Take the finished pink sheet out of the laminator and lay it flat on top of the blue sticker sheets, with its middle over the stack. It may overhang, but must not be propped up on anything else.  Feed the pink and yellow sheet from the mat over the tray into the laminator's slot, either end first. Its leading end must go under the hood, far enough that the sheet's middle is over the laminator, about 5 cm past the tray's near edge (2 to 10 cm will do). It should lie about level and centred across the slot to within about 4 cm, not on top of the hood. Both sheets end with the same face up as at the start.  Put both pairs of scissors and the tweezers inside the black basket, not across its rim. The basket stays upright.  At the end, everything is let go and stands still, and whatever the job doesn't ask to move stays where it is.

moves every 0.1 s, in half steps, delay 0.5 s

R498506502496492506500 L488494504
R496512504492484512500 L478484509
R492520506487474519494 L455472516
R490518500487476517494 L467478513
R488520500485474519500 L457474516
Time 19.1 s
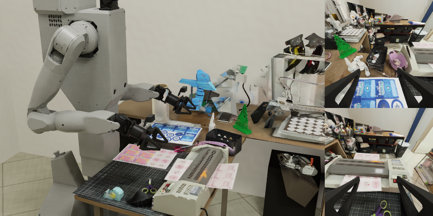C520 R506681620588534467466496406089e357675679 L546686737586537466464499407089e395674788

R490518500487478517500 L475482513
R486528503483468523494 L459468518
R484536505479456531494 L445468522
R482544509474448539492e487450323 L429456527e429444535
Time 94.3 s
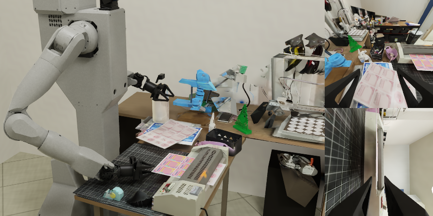C520 R493718636599499510499400500029e351656615 L516671748586537466464499407089e364651799

R478478505
R488494502
R494498500
hold
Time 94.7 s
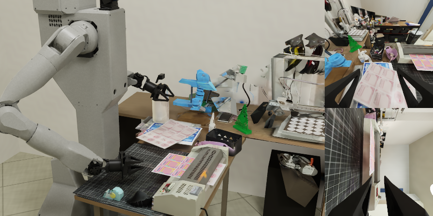C520 R482711636600500510500400500029e342647611 L516671748586537466464499407089e364651799

hold
hold
hold
hold
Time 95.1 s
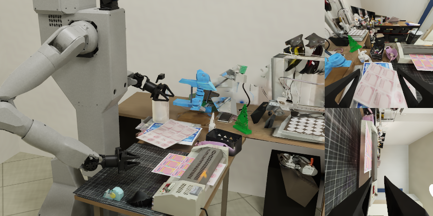C520 R478706636599500510500400500029e339642608 L516671748586537466464499407089e364651799

hold
hold
hold
hold
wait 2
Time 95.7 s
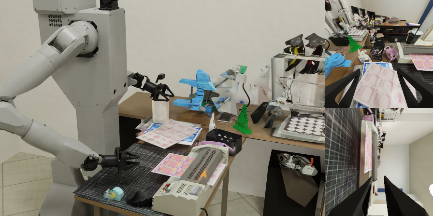C520 R478706636599500510500400500029e339642609 L516671748586537466464499407089e364651799

hold
hold
hold
hold
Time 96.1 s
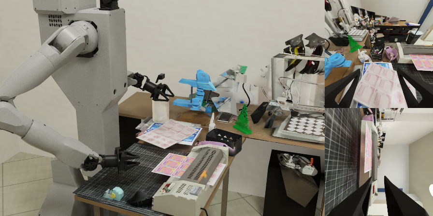C520 R478706636600500510500400500029e339642609 L516671748586537466464499407089e364651799

hold
hold
hold
hold
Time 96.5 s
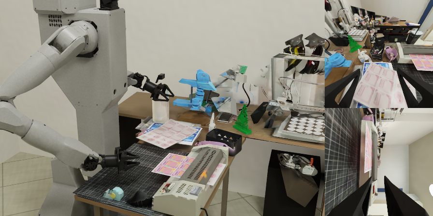C520 R478706636600500510500400500029e339642609 L516671748586537466464499407089e364651799

done
